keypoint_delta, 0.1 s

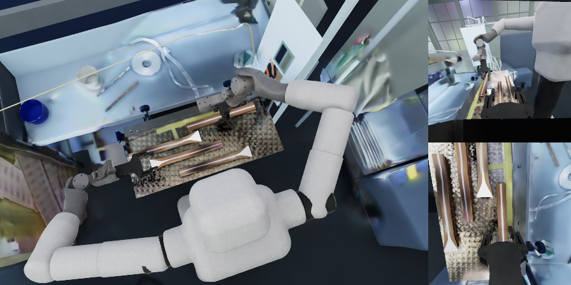R 25 1170 417, -34 94 -11, -32 0 95, 44. L -220 1065 201, 95 0 31, 31 0 -95, 49. Camera 1229, 1 97 25, 100 -1 0

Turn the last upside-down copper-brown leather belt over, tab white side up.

R501504508498498493495498502 L500500500502500496499500504
